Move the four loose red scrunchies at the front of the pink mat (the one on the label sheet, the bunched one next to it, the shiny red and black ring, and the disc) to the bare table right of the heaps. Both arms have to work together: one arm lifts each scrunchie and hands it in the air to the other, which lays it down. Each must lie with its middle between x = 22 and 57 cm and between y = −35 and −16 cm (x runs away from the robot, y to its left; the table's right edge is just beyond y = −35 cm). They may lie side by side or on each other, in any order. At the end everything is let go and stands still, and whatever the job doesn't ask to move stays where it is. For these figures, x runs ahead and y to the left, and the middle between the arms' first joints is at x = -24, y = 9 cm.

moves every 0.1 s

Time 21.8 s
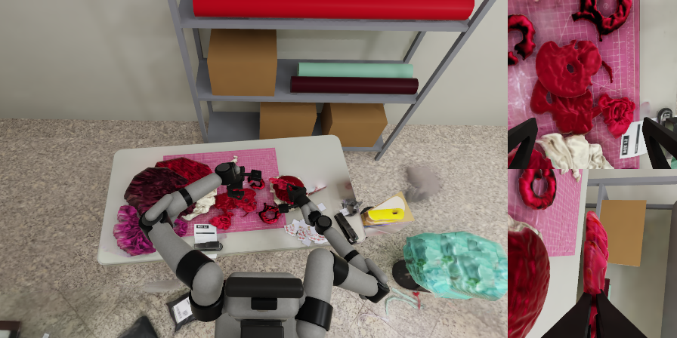C560 R532801401450526582488404524003e595766287 L480790387519598490500490401089e419719325

R530501523497512500498 L483512490502496499500
R531502524497512500498 L484515487502496499500
R531499525498513499498 L483517486502495499500
R531499525498513499498 L482517486502495499500
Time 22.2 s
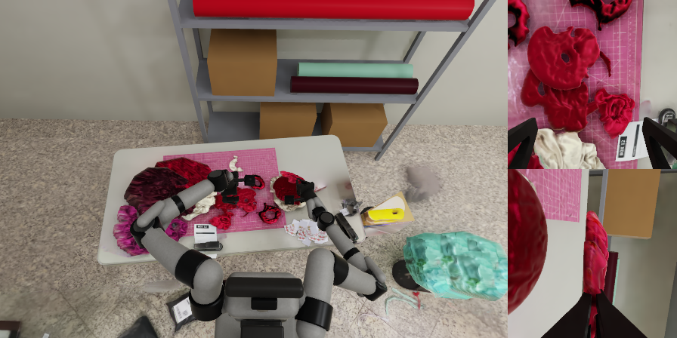C560 R545803410467531589491405530003e594767289 L473795383521598495505493400089e412720320

R530500524497512500498 L483517486502495500500
R531500524497512500498 L483516486502495500500
R531499524498512500498 L484517485501495499500
R531500524498513500498 L482518484501495499500
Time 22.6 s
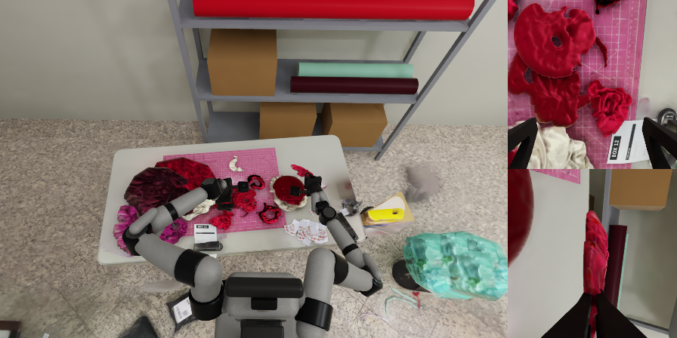C560 R556805417479535591494406534003e592768292 L468800379522597498511496401089e408721315

R531501524498512500498 L482517485502495499500
R528505524498511499498 L484516485502496499500
R527509524498511499498 L484517485502496499500
R525512522498510500498 L485517485501496499500
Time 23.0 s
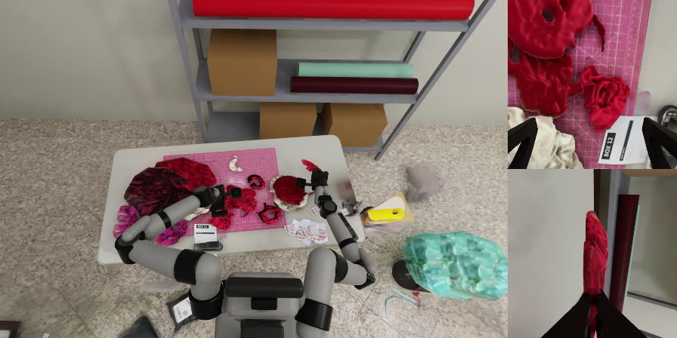C560 R569810426496539592499408539003e587770298 L460806374523597503518499402089e403722308

R520517520499507500498 L485518484501496499500
R518520519500506500498 L487518486502496499500
R513520517500505500498 L488518487501496499500
R505510513 L492513490
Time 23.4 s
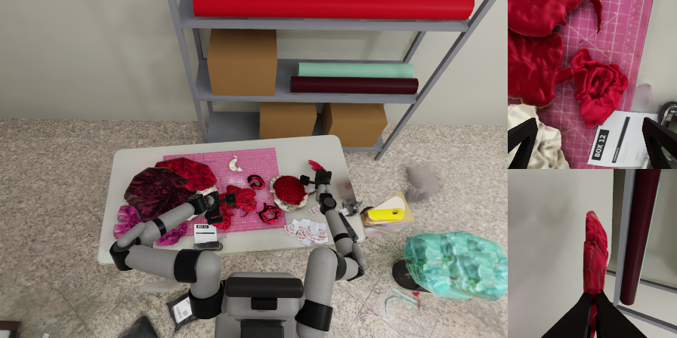C560 R577819431505543590501410543003e580772305 L455812370524597506522500403089e401722304

R502506510 L496512494
R504507508 L499512497
R503510506502501501498 L499513497
R501509505 L497512498501499500500
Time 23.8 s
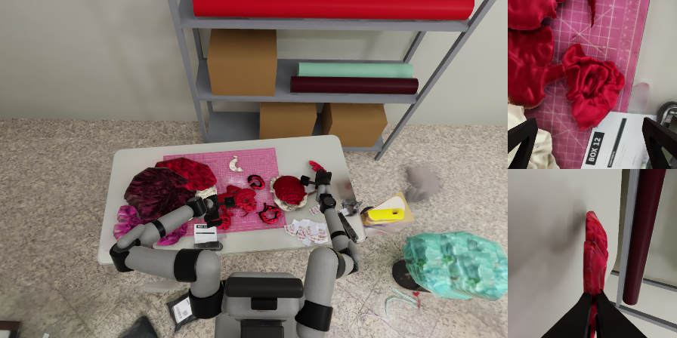C560 R578825433505542590502409542003e576773309 L454816368525597505523499403089e400724303

R499505505501501501498 L498510499
R501501505 L499509499
R501501504 L498508499
R502503503 L498507500
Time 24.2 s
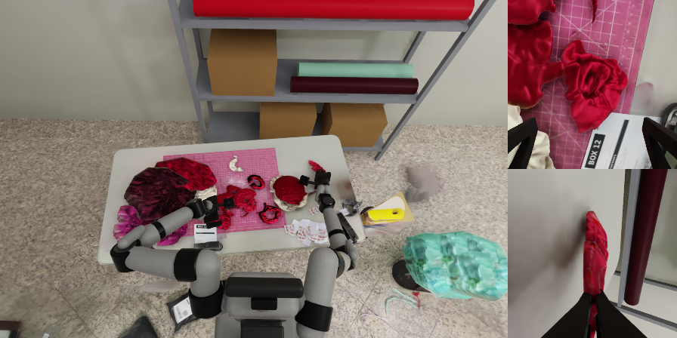C560 R579827435506542591502409542003e574773311 L454818367525597506524500403089e400725303

R502504503 L499506499
R501505502 L500507499
R500505501 L500506499
R500504500 L500505500
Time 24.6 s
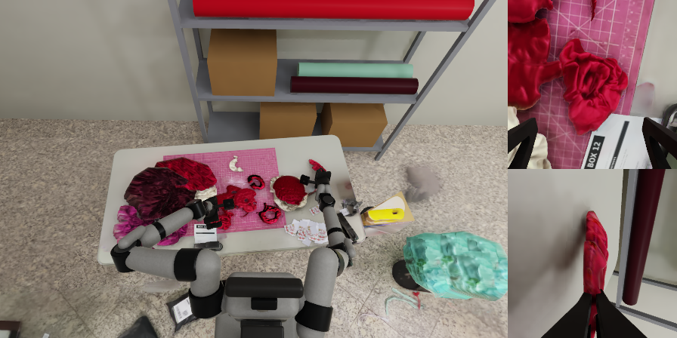C560 R579827436506540591502408540003e572772313 L453820367525597506524500403089e400726303

R501503500 L500503500
R500502499 L500503501
R500502499 L500503501
R500502499 L500503500
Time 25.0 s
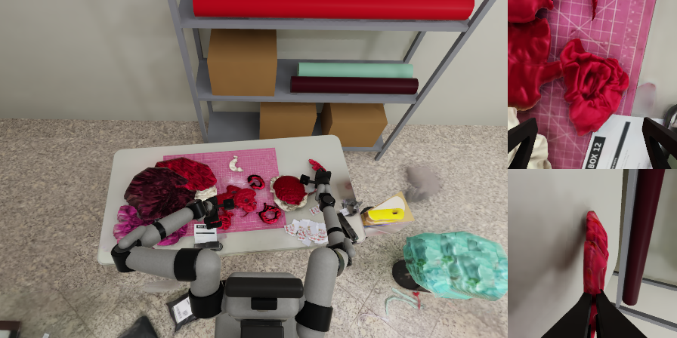C560 R579827436506540591502408540003e572772314 L453820367525597506524500403089e400726303

R501502499 L500502500
R500502499 L500501500
R500502499
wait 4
R500501499500501500540 L500503499499500502495
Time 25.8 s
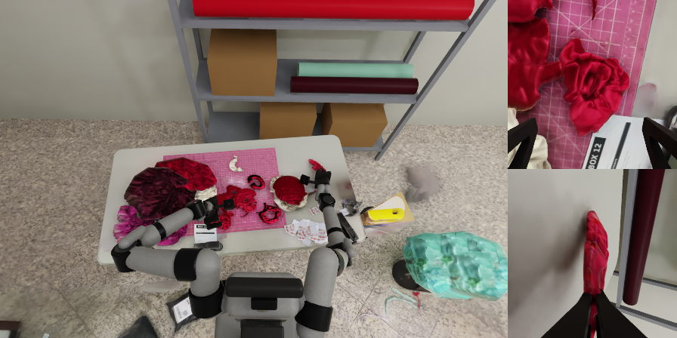C560 R579827436506540591502408540003e572772314 L453820367525597506524500403089e400726303

R500501499500501500540 L500506499498500503495
R499499500500500500540 L501507499497500504500
R499494503501500499522 L500506500497501504500
R501497501493500500510 L501507498496501504500
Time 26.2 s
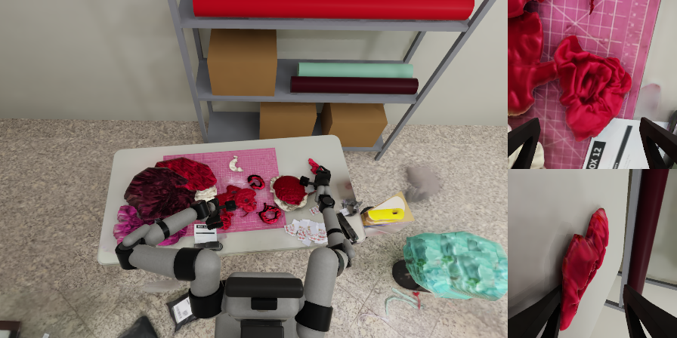C560 R579829435506541591503409541051e572773313 L454824367520598504523500403085e402729306

R501499498486500500500 L501505499496501504500
R500500495482500501500 L501505500497501505500
R503500493482501500500 L502507499497501505500
R503499487488500500500 L502509499497500504500
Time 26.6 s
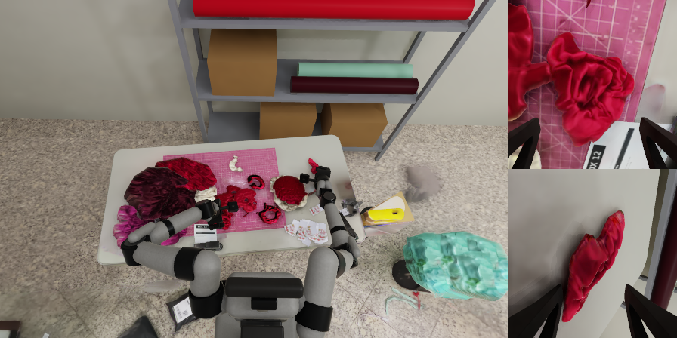C560 R578829433505562579504421561053e577770311 L454828367513599501522498402085e404732309

R502498480495500500500 L501511499497500503500
R500491477 L500512499497500502500
R499492475 L500512498
R499489484 L501510496
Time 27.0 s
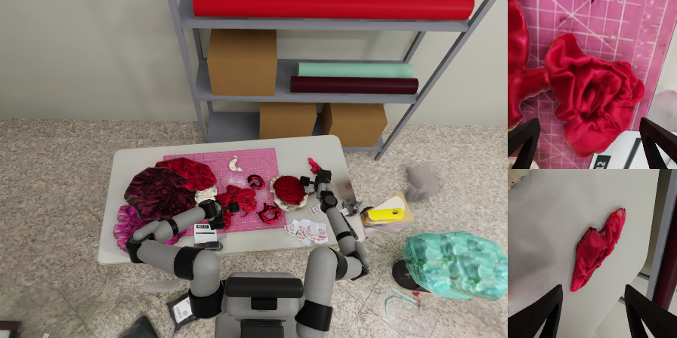C560 R577826427505564577504423563053e583769305 L454831368511599499522497403085e406734311

R500488490 L501507496
R499487494 L500505498
R497489495 L499504499
R498493495 L500504499
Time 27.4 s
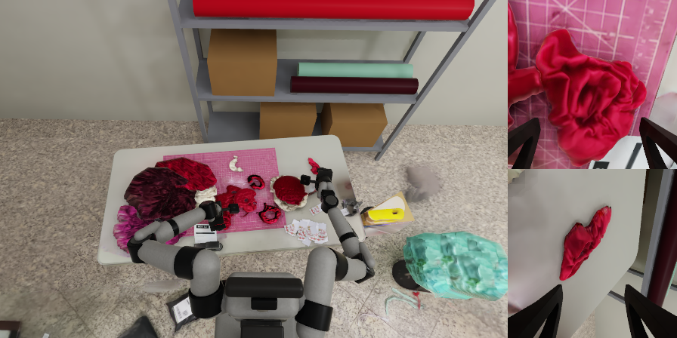C560 R577819425505563578504422563053e587767302 L454834367510599498523496403085e406736311

R498495495 L501503499
R498496496 L501502499
R499496496 L500502499
R499496496
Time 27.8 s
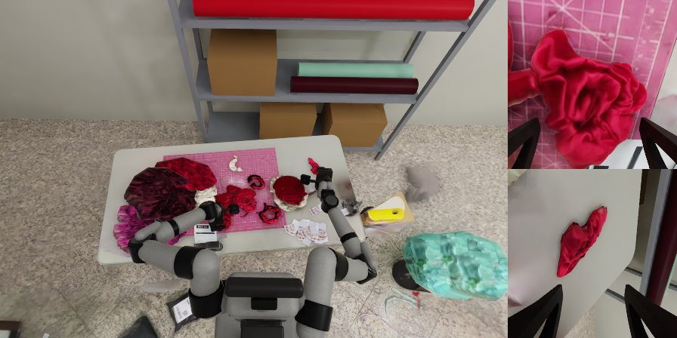C560 R576816424505563577504422563053e588766301 L454835367510599498523495403085e407736312

R498496496 L500502500
R499496497
R499499497
R500501498
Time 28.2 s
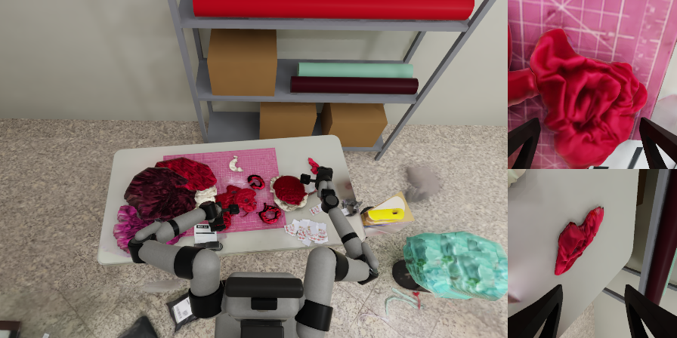C560 R576814424505563577504422563053e589765301 L454835367510599498523495403084e407737312

R499502498
R499502498
R499502498
R499502498
hold
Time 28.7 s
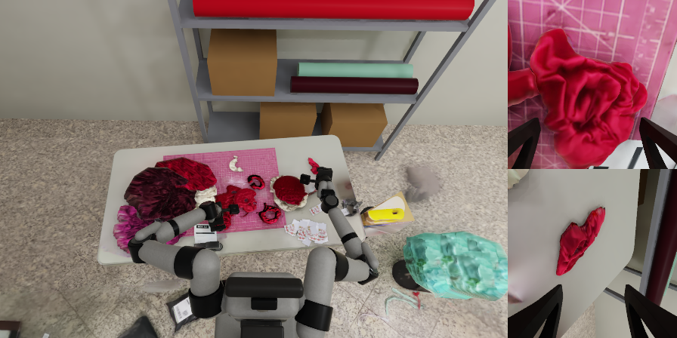C560 R576815424505563577504423563053e589765301 L454835367510599498523495403084e407737312

hold
hold
R489495493502495501500 L501501500500500499470
R477490487505491502500 L501501500500500499470
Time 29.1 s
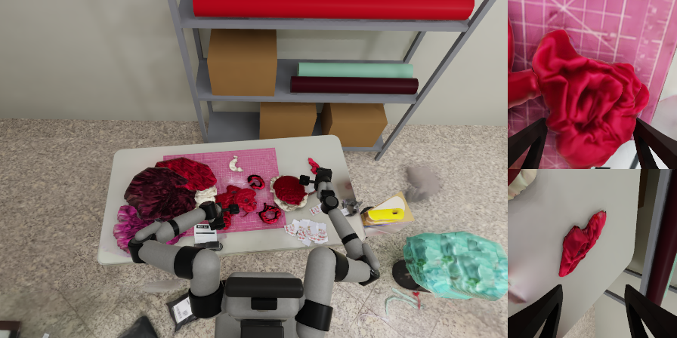C560 R573814422502563578503422563053e590765299 L454835367511599498522496403066e407737312

R473488484507488502500 L500501498499500500482
R472488484507488503500 L500500499499500500495
R473487484507488503500 L500500499500500500495
R472486484508488503500 L500500499500500500495
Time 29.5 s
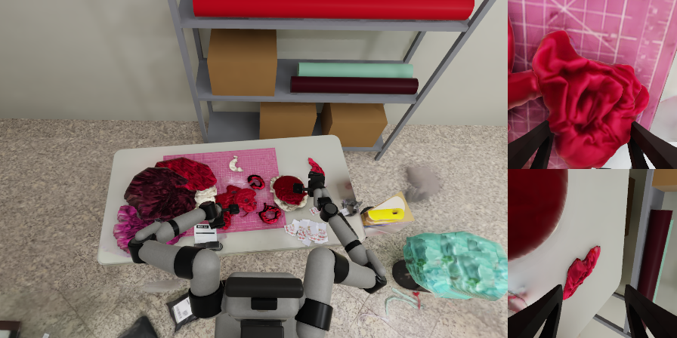C560 R560810415486556582496417556053e594764293 L454835367511599498522496403060e407736311

R474485484508488502500 L497487497500500500505
R475485484507488502500 L496474495
R476486486507489503500 L501463499500501499500
R479487487507491503500 L503459508500502500500
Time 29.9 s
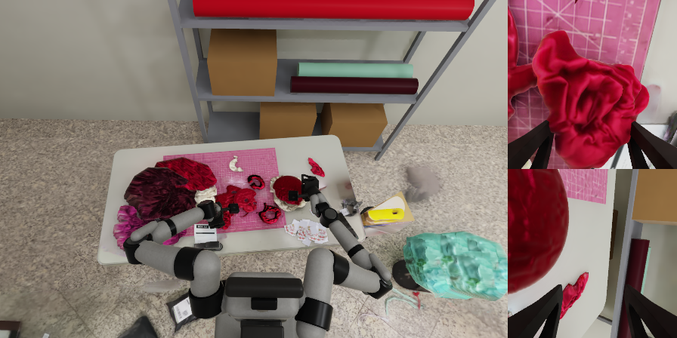C560 R551806409473549583491413549053e597762290 L454829365512599497521495402060e405732310

R483490489506493502500 L507465508500503500500
R483490489505492501500 L517474512500506498500
R481489488506491501500 L525481515499509497500
R481489488506492502500 L530485517499510496500
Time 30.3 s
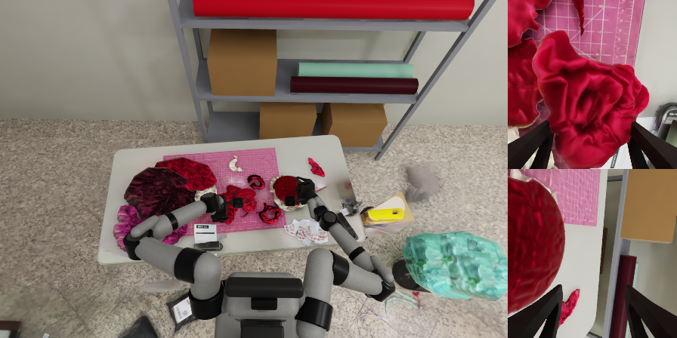C560 R543802404462543582489410542053e598761287 L461819369514599493513492401060e407728313

R481490487506492502500 L532484520500511496500
R481490485506491502500 L530485520500511497500
R481490486506491501500 L529484521500510497500
R481492485506492501500 L531483521500510497500
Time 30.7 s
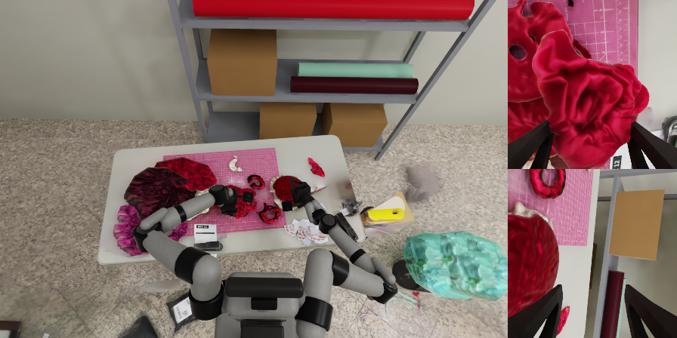C560 R537800399454537581487407535053e599760286 L471815375517598490500489401060e412729319

R479492484506491502500 L531483521500511497500
R480493483505491502500 L530484519500511496500
R481492483505491502500 L530483520500511496500
R479491482506491502500 L530484520499510497500
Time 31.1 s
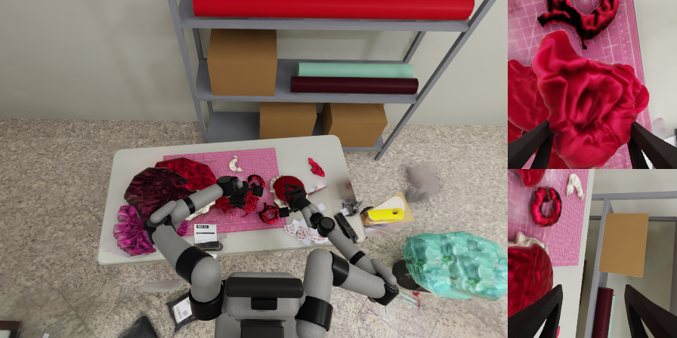C560 R528797393443530577486405527053e600759284 L484810382520597484484487402060e420729326

R480493483506492502500 L530484519500510497500
R480494481506491502500e502495501 L525474515501508497500
R478492479506490502500e502494501 L518466511500506498500
R481491482505491501500 L512466511501505499500
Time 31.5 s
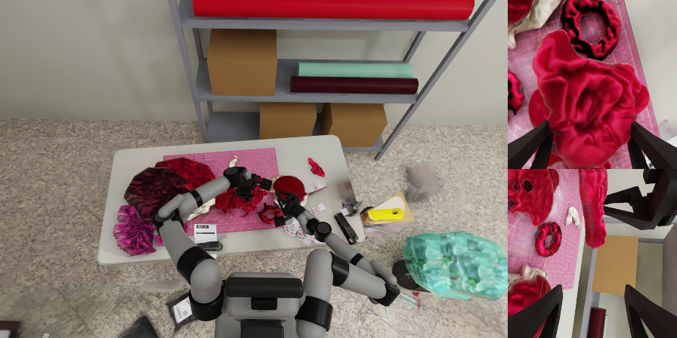C560 R519796384434525571486403521053e600759284 L492802387521596482474487404060e425728330

R478488485507491502500 L506479508501503499500
R474492483507491502500 L503492502
R481494488505493502500
R482495500503496502500
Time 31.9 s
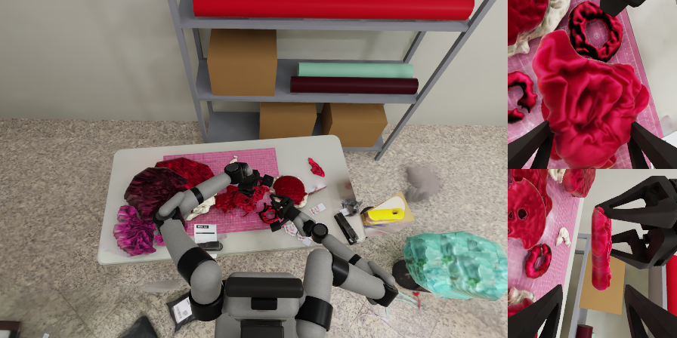C560 R512794380428520566485402513053e599761284 L493798389521596482473488405060e426726331

R483498510502498501500
R481499511
R486498509
R489499507
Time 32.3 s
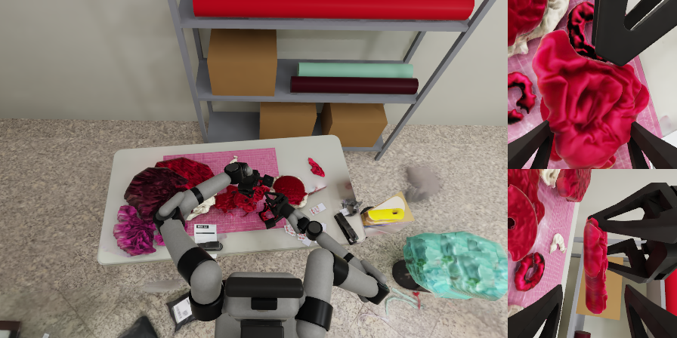C560 R506794383427518566487402513053e595766286 L493798388521596482472488405060e426726331

R491500507
R492500506
R493499505
R493500505
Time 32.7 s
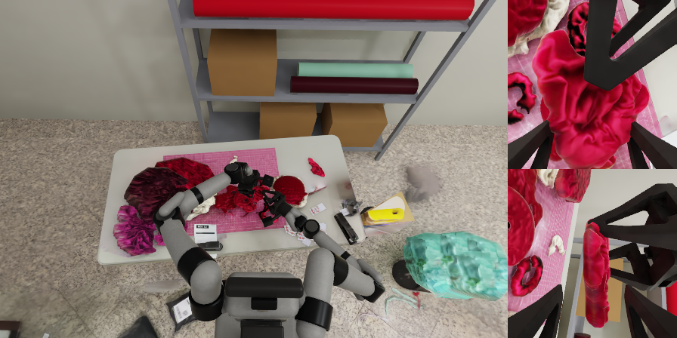C560 R504795385427518566487402513053e592769287 L493798388522596482472488405060e426726331

R494500505
R494499505
R494499504
R496499502
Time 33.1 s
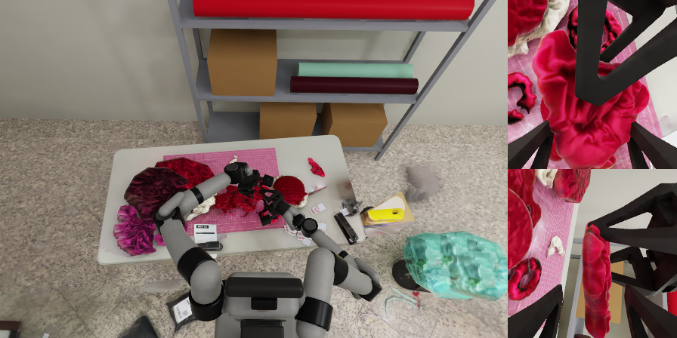C560 R502795387427518566487402513053e591770288 L493798388522596482472488405060e426726331

R498499501
hold
R498499500
hold
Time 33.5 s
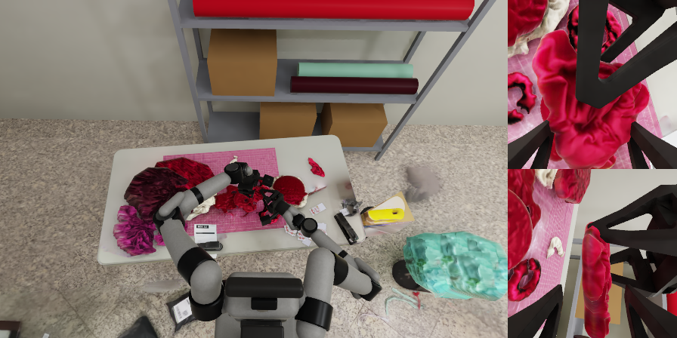C560 R502795387426518565487402512053e591770289 L493798388522596482472488405060e426726331

hold
hold
hold
hold
R500500500501500500460
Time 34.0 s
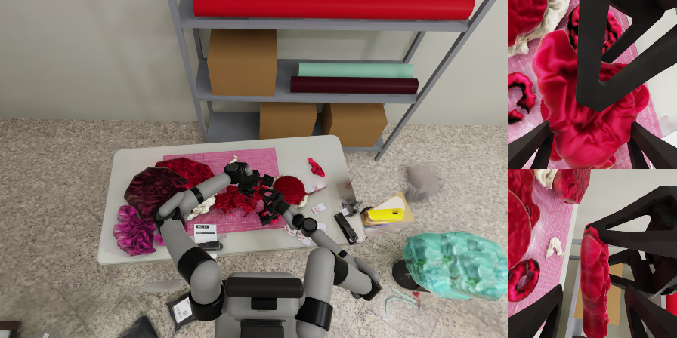C560 R502795387426518565486402512047e590770289 L493798388522596482472488405060e426726331

R500500500501500500460
R500500500500500501466
R500500500500500501487
hold
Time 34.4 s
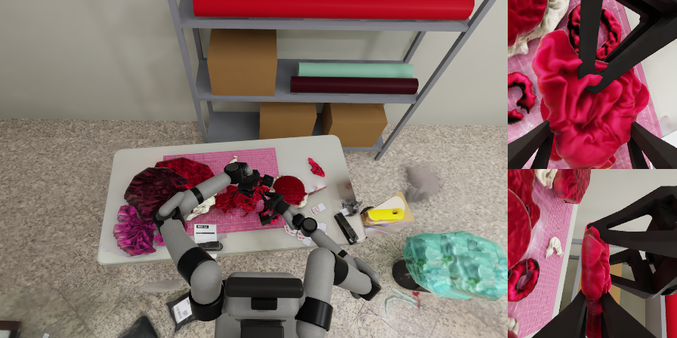C560 R502795387426518565486402511010e590770289 L493798388522596482473488405060e426726331

hold
hold
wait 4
L500500500500500500531
L500500499500500500531
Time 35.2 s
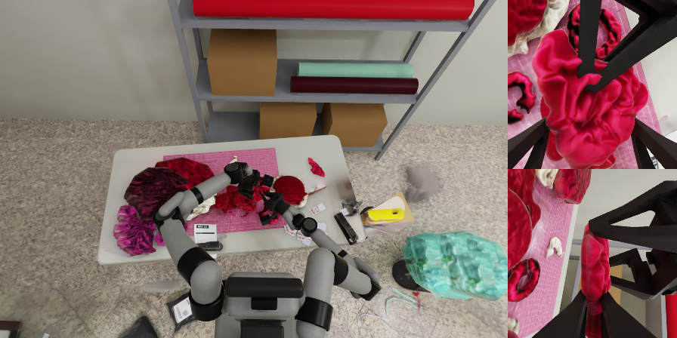C560 R502795387426518565486402511010e590770289 L493798388522596481473488405069e426726331

L500500500500500500522
R500498500
R499501500 L498491501
R500505500 L497481502
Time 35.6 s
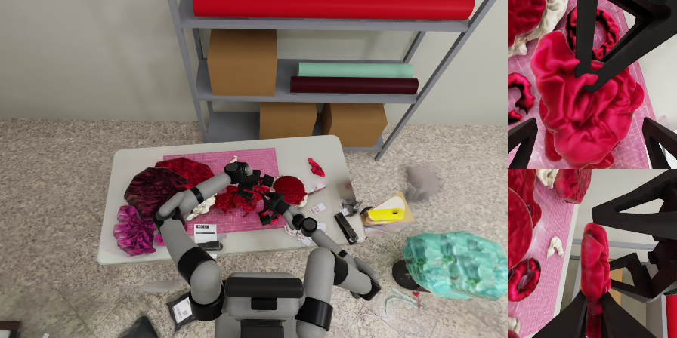C560 R502795387426518565486402511010e591770289 L493797388522596480472487405089e426726331

R514505499500501500500 L497476504
R529505497499502500500 L497478504
R527505497 L497489501
R527503505499505499500 L494496500
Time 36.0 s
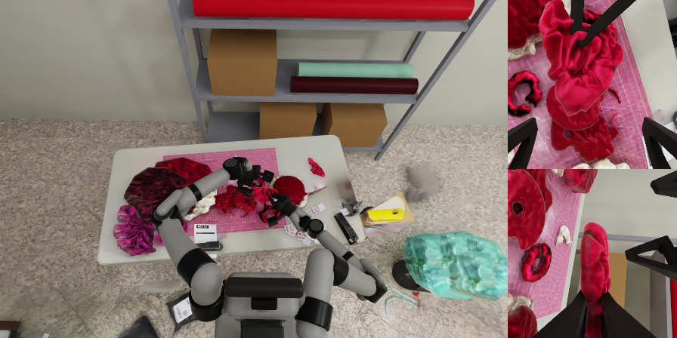C560 R510798386428519567486402514010e594767287 L493790389522596481472488405089e426722330

R528501510499508500500 L491499500e497491497
R535502515498511499500 L489500500e496490496
R537503517498512498500 L488502502502503501500
R536503516498511499500 L485506503502504500500
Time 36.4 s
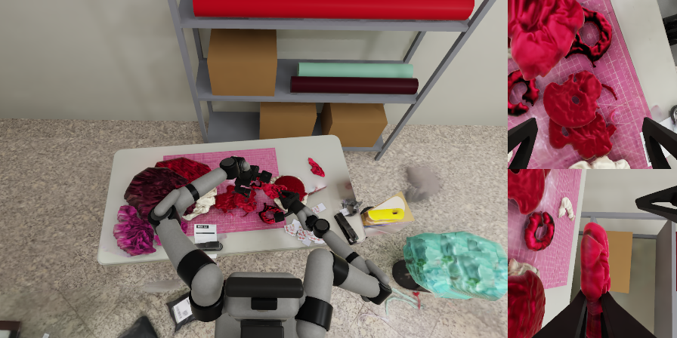C560 R521799391436521574487402517010e596764286 L491789388522595480469487406089e425720329

R536503517497511499500 L484509501502505500500
R523502511498508499500e501501495 L487507501501503501500
R524504511498508499500e500503495 L492509500501504501500
R529507513497510499500 L495510499501507500500
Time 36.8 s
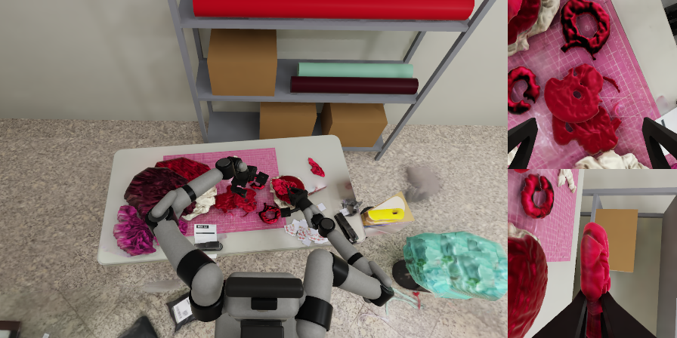C560 R533799396446523581490403521010e597764284 L488790389521596481461490408089e423720328

R536505517497512499500 L495513498501509500500
R525503512498508498500 L494510498500505501500
R524504511498508498500 L495510498500504501500
R530504514497510499500 L497510498501507500500e501498500
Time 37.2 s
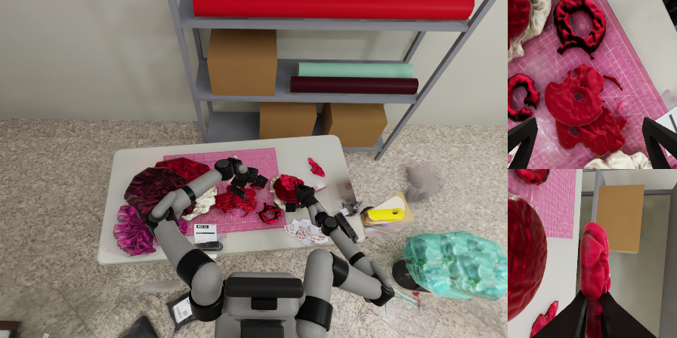C560 R543800401456525586491403524010e598763284 L488793388520596480452491413089e423721328

R539504518497512499500 L497513497501509500500e502499501
R525503511498508499500 L497509499501505500500
R523503511498508499500 L501504502502504499500
R530503515497510499500 L502506502502507499500
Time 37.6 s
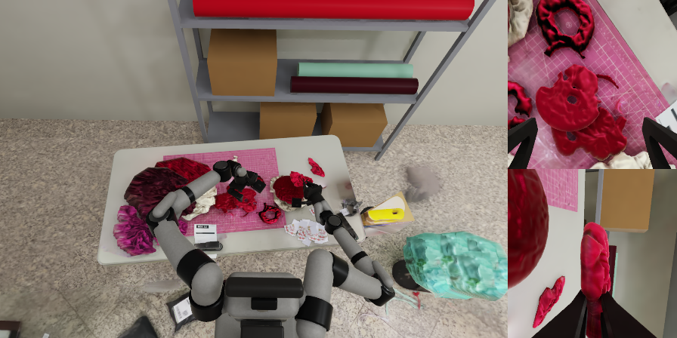C560 R552801405465529589493404528010e598763284 L486796386518596477446490417089e423721328

R539503519497512498500 L502509502503509499500
R524499513499508499500 L502508500501505499500
R522499513499508500500 L501508499501505499500
R529501515497510500500 L501508500502507499500
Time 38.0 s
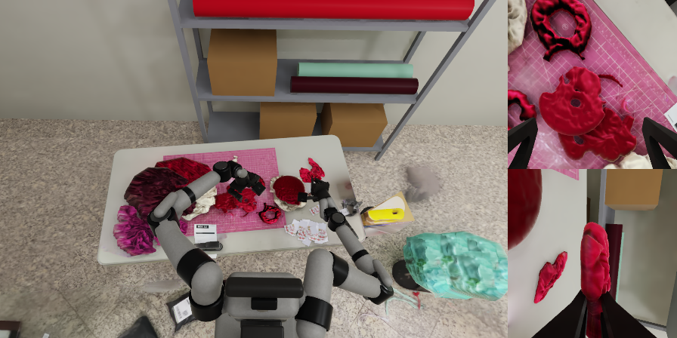C560 R564803411478532592496405532010e597764286 L487799386517596478436493423089e423723329

R538501519497512499500 L501510500502509499500
R524498513499508499500 L501507500501505499500e505499503
R522499513499508499500 L501507500501505500500e505499503
R529502515498510499500 L502508500502507499500
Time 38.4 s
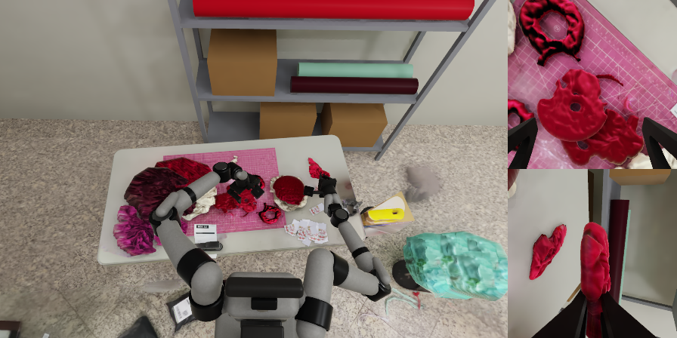C560 R575804416490535593499406535010e596764288 L487802385515596477429494430089e424724329

R537501518497512499500 L504509500502509499500
R523498512499508499500 L502507501501505499500
R521501514499507500500 L501508500501505499500
R527509516498509499500 L501508500502507499500
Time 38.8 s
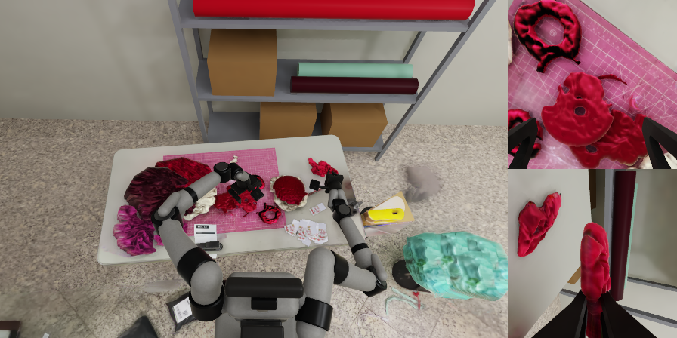C560 R586806421501538593502407538010e593766292 L487804385514596477422496437089e426725330

R533513519498511499500 L502511499502509499500
R525515520499509499500 L503513499501509499500
R519521519499507500500 L504514500501508498500
R515522517499506500500 L503513499501508498500
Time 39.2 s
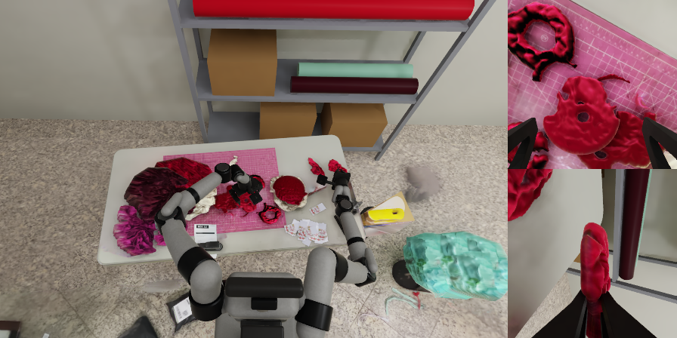C560 R598813427513541590506409540010e588768299 L488807384512596476416498446089e427728331

R505514512 L502510499501505499500e506501503
R500511510 L502511501501503499500e506501503
R500511508501500499500 L502512501501503500500
R502513506 L503512501
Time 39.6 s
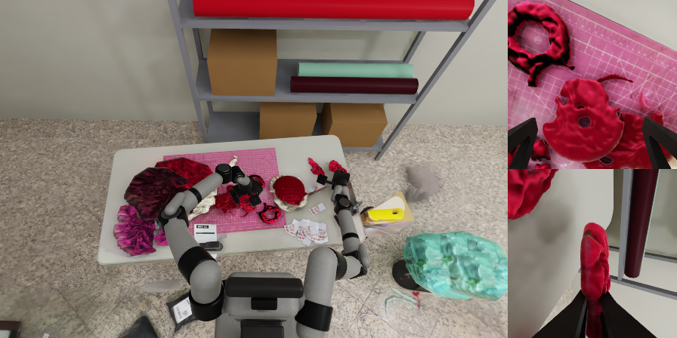C560 R600821430516542589507409541010e582770306 L488812384511597476412498452089e429729332

R501510505501501500500 L503512499501502499500
R500506505 L502511499
R500503505 L501509500
R502501505501501499500 L501508500501501499500
